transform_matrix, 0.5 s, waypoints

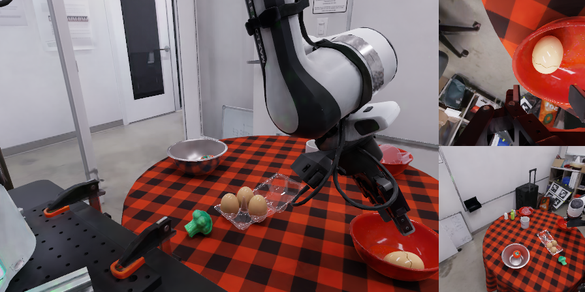R 488 -377 110, 10 -57 -82, 82 52 -26, 58. Camera -16 -399 416, 73 59 -36, 62 -78 -3
matrix: -0.571 0.815 0.096 0.488 0.641 0.516 -0.568 -0.377 -0.513 -0.263 -0.817 0.110; gripper: 0.058

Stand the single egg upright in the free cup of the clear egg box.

matrix: -0.574 0.812 0.108 0.496 0.631 0.523 -0.573 -0.394 -0.521 -0.261 -0.813 0.049
